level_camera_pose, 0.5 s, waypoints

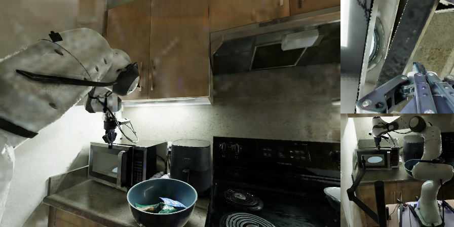R -370 155 867, 1 99 13, -13 13 -98, 0. Camera 423, 0 -7 100, 100 -2 0
R408539467501599513487513402000

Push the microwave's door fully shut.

R412539474502599514487514402000
